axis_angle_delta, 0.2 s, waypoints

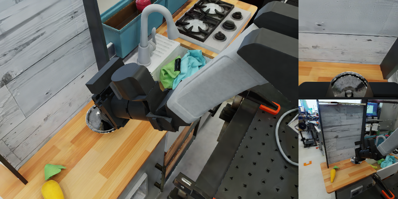R 617 73 61, 86 8 -50, 9 -100 0, 15. Camera 299 310 603, 37 -50 -78, -80 -60 0

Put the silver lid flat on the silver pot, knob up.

position: 0.0 0.0 0.8; rotation: -0.83 -0.55 -0.03 0.2; gripper: 0.0
